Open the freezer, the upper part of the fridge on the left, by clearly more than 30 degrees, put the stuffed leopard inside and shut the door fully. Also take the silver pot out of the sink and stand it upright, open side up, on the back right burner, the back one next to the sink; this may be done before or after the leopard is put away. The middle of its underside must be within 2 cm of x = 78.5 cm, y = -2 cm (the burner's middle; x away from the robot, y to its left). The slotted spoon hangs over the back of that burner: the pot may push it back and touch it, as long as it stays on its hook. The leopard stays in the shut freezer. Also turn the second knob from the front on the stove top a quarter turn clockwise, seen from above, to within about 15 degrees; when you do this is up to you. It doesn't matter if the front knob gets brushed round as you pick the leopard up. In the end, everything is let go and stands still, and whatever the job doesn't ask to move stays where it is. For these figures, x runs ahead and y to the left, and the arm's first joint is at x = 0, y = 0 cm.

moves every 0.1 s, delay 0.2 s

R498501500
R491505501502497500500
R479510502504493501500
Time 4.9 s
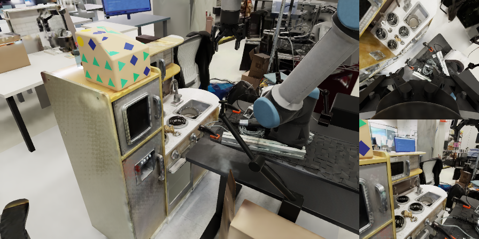C533 R551581503501600501597499523085

R465517502507489501500
R451524499509484502500
R437531493511480503500
R425536485513477505500
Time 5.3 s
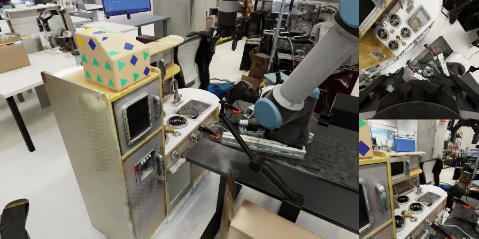C533 R546584503499600505596499529085

R416541474514474506500
R411544461515473508500
R409546447515471509500
R411546434515471510500
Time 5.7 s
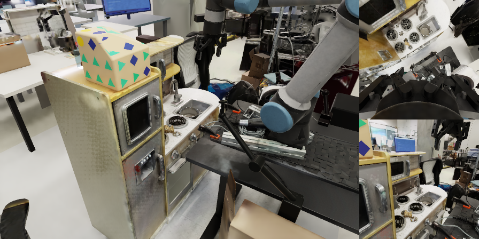C533 R527592500493598516588499547085

R417545423514471511500
R426543415513472512500
R436540412511474512500
R448536413509477511500
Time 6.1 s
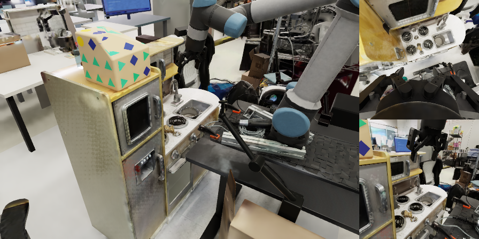C533 R508601488481595524577499564085

R460531420507480510500
R472526431506484508500
R482519448504488506500
R490514465503492504500
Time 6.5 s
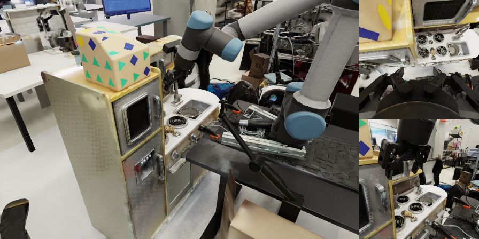C533 R494609468467590527562500578085

R496509479501495502500
R499506489
R501505494
R501504496
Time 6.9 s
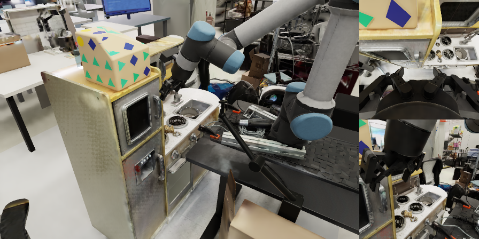C533 R490612458461588526556500583085

R502504497
R502503498
R501502498
hold
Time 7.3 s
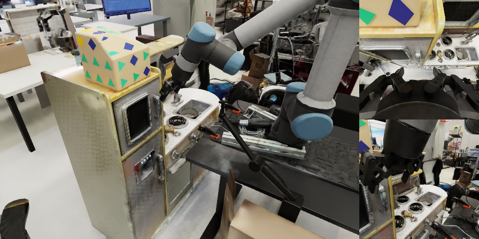C533 R490613457460588526555500583085

hold
hold
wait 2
R496504503500501500460
R492507505500501500460
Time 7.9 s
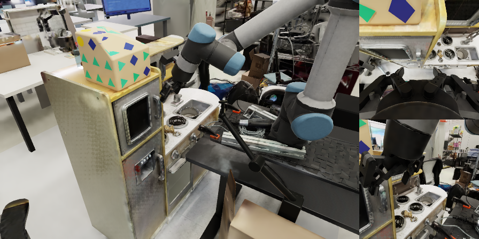C533 R490613457461588526555500583085

R489510507500501500460
R487511509
R486511510501500500460
R486511510501500501473
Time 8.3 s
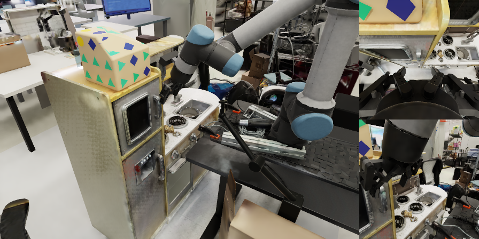C533 R489615457461589526555500583068

R487510510501500501488
R488509510500501501488
R489507510500501501493
R490506509
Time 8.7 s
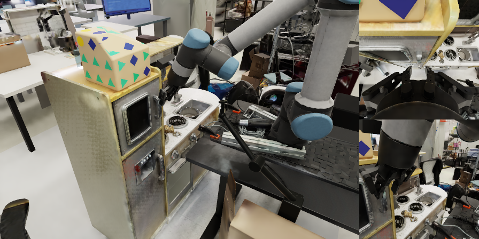C533 R486618458461588526555500584034

R490505509
R491504509
R491504508
R492503508
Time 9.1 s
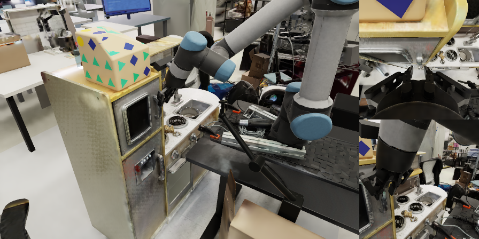C533 R484620460461588526555500583033

R493503508
R494502507
R494502507
R494501507
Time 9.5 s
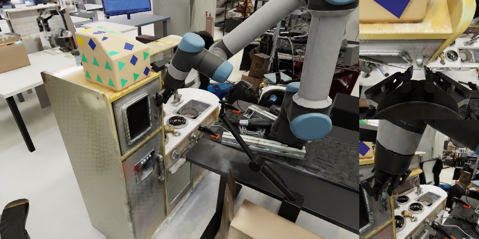C533 R483622460461588526555500583033

R495501506
R495501506
R496500506
R496500506
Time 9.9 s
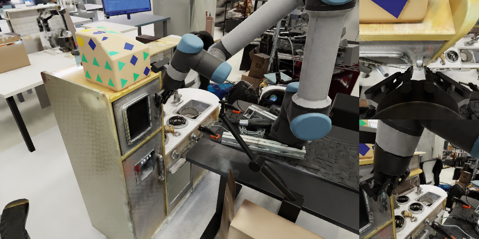C533 R482623461461588526555500583033

R495500506
R495500506
R495500506
R495500507
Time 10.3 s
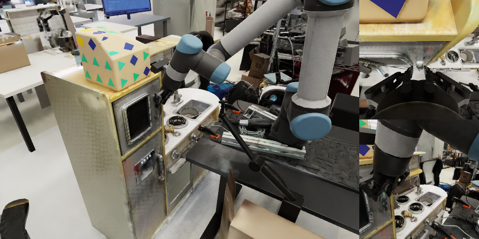C533 R481623461461588526555500583033

R495499507
R495499507
R496499506
R496499506
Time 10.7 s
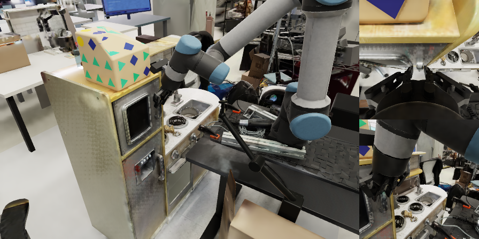C533 R480623462461588526555500583033

R497499505
R498499505
R498498505
R498498505
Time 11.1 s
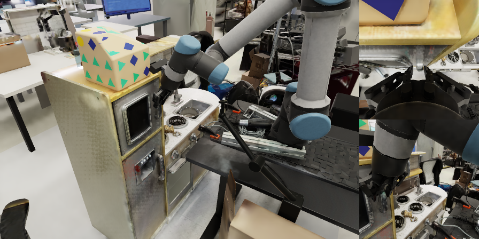C533 R480624462461588526555500583033

R498498504
R499498503
R499499502
hold
hold
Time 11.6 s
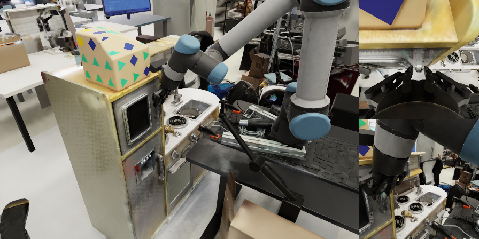C533 R479623463461588526556500583033

hold
hold
R501501499500500500467
R501501499500500500467
R501501499500500500467
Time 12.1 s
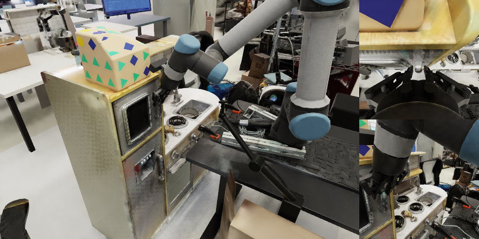C533 R479623464461588526556500583033

R501501499
R501501499500500499476
R502500498500500499481
R502500498500500499481
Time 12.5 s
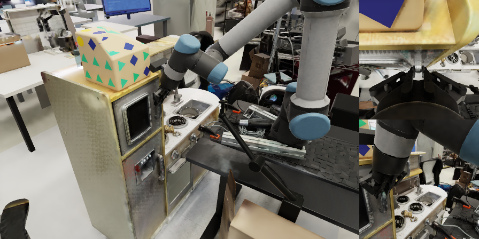C533 R479623464460588526556500583019

R502500498500500499481
R502500498
R501500498
R501500498
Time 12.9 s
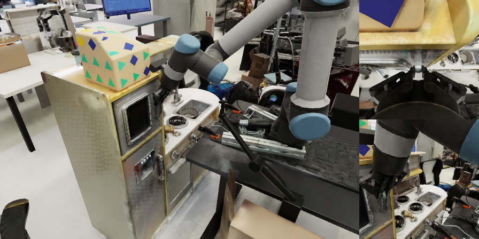C533 R479623464461588526556500583019

R501500498
R502500497
R503500497500501500490
R505500495500503500490
R507500493500504500490
R510500491499506499490
R512500488499508499490
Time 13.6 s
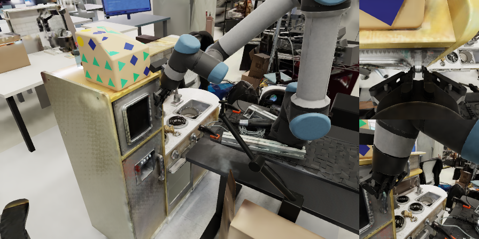C533 R480623463462588527557500582018

R513500487499509499490
R514500486499510499490
R514500485499510499490
R514500484499511499490
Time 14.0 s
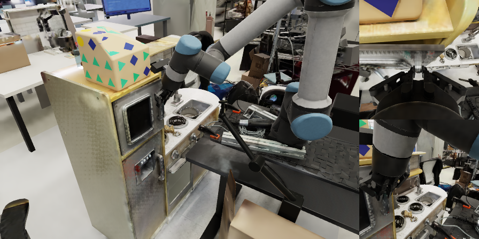C533 R482623461464589529562500579018

R514500484499511499490
R514500484499511499490
R513500483499511499490
R513500483499511499490
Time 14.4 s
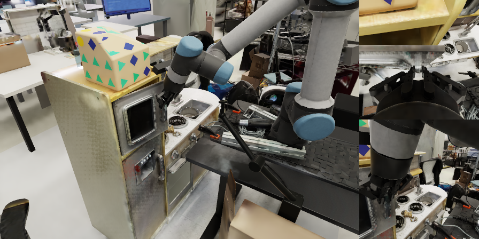C533 R486623457468589531569500572018

R512500483499511499490
R512500483499511499490
R512500483499511499490
R511500483499511499490
